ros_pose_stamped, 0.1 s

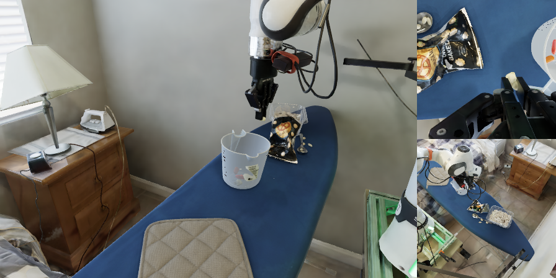R 411 -155 148, -1 1 -100, 30 96 1, 13. Camera 202 590 432, 41 -80 -43, -89 -45 -1
pose: {position: {x: 0.4109, y: -0.1552, z: 0.1477}, orientation: {x: -0.149, y: -0.989, z: -0.004, w: 0.003}}
gripper: {position: 0.0125}

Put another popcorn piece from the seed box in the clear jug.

pose: {position: {x: 0.4097, y: -0.0739, z: 0.1509}, orientation: {x: -0.114, y: -0.994, z: -0.003, w: -0.001}}
gripper: {position: 0.0000}
